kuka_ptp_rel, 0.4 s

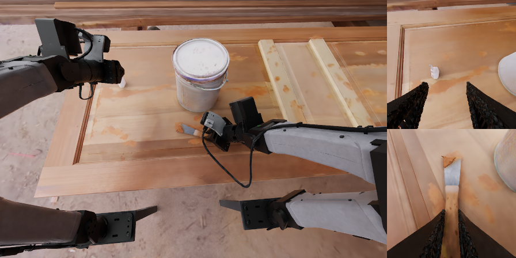R joints 21 91 32 0 -27 -35, 269 -87 18, 26 58 -77, 90 -44 -3, 23. L joints -1 101 71 -15 8 6, 481 230 145, 69 -18 -70, -21 -98 4, 59. Camera 67 1 558, 40 -6 -92, -8 -100 3

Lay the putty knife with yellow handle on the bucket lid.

R: PTP_REL {A1 4.72, A2 -7.32, A3 16.56, A4 -20.36, A5 1.93, A6 4.36}
R: GRIP(0.0)
L: PTP_REL {A1 8.05, A2 5.21, A3 -6.19, A4 9.70, A5 5.03, A6 4.91}
L: GRIP(59.8)
